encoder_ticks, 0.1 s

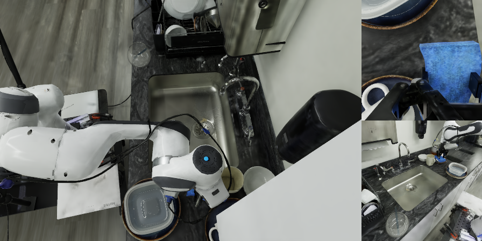R joints 98 -41 -120 -95 -39 114 12, 554 -378 118, 1 -1 -100, 43 90 0, 54. Camera 464 -521 974, 8 44 -89, 98 -20 -1
3165,1580,682,973,1607,3345,2185,54

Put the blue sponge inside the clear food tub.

3150,1595,694,961,1620,3333,2179,14
